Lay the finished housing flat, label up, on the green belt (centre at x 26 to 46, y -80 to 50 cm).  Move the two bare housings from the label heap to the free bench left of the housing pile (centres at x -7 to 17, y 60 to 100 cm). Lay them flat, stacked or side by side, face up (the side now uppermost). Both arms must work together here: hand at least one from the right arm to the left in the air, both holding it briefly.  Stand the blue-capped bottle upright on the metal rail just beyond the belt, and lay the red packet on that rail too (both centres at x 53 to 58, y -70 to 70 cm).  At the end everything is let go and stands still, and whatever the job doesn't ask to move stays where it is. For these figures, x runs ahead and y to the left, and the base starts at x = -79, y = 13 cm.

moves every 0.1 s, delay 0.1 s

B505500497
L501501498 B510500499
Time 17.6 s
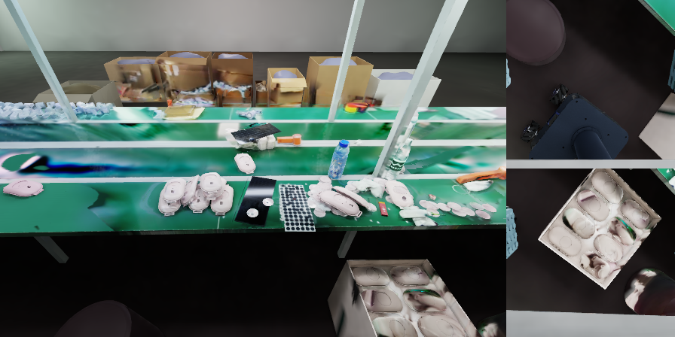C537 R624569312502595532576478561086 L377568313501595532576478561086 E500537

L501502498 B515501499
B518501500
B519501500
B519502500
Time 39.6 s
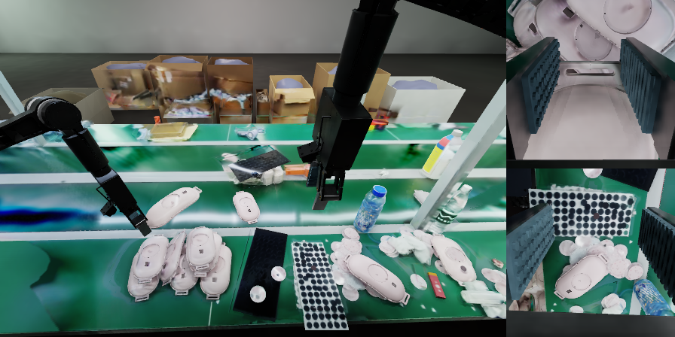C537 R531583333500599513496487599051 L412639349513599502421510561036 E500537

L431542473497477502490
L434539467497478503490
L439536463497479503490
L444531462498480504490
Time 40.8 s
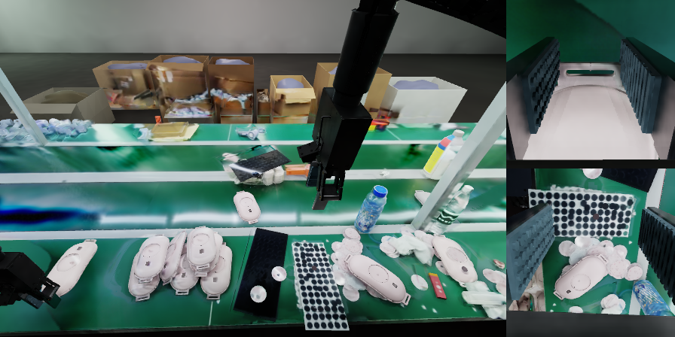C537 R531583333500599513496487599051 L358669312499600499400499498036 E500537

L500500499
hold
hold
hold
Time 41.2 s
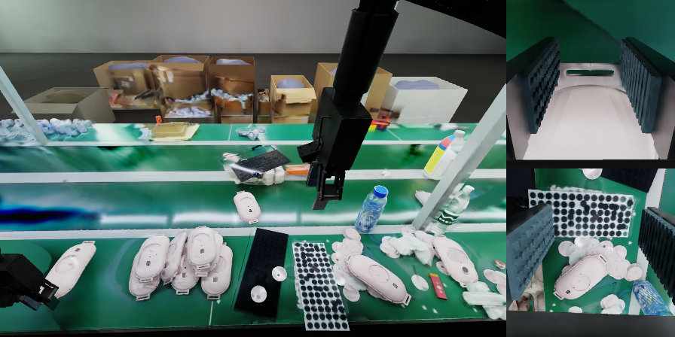C537 R531584333500599513496487599051 L358669312499600498400499498036 E500537

R502502502500501501500
R508508508500503502500
R517517515499506504500
R526527521498508505500
R535537524497511506500
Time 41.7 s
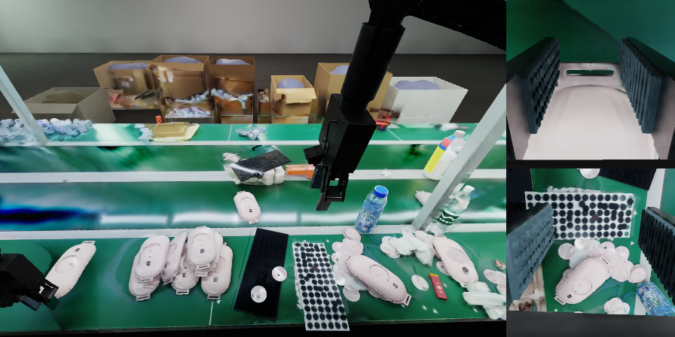C537 R537590338496599511503489599051 L358669312499600498400499498036 E500537

R543546525497514506500
R550555523496515506500
R557563517496517505500
R563570508496518503500
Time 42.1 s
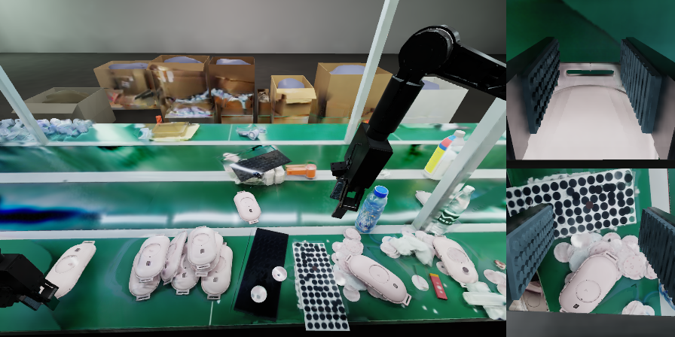C537 R557612347489599508526495596051 L358669312499600498400499498036 E500537

R567573499496518502500
R569574489496518501500
R569573479496518499500
R567568470495517497500
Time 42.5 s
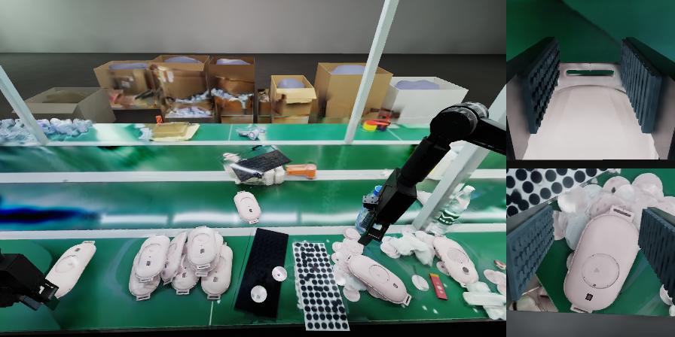C537 R585642344490599506550500587051 L358669312499600498400499498036 E500537

R563560464496515496500
R557552462496513496500
R550542463497511496500
R540532467497508496500
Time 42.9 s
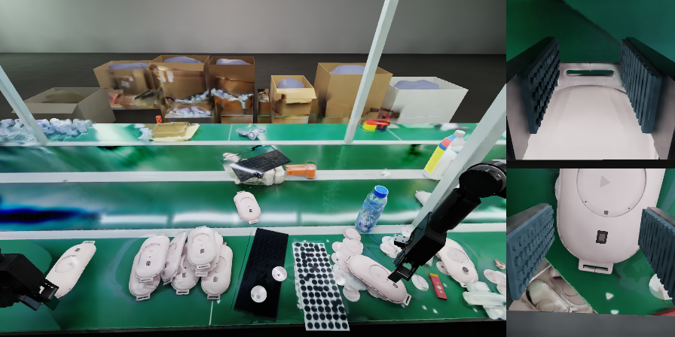C537 R608664329496600502566501575051 L358669312499600498400499498036 E500537

R529522473498506496500
R517513484499504498500
R507505494
R502501498
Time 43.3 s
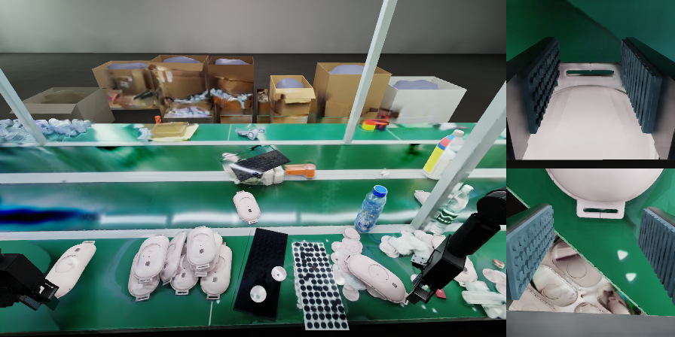C537 R616670322499600500570500571051 L358669312499600498400499498036 E500537

hold
hold
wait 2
R501506500 L500507500
R502511500 L500513500
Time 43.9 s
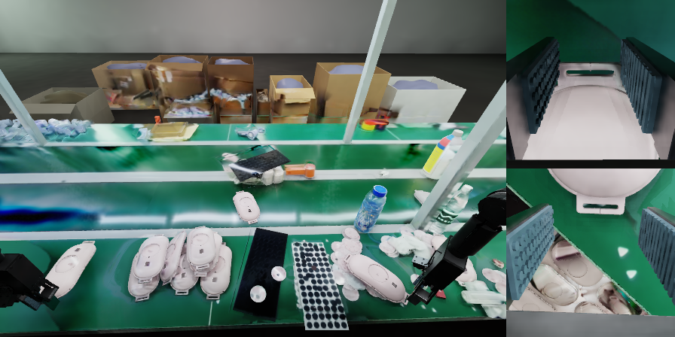C537 R616671322499600500570500571051 L358669312499600499400499498036 E500537

R501509500 L500511499
R501509500500499499500 L500510500
R502511499 L500513500
R501508499 L500511499
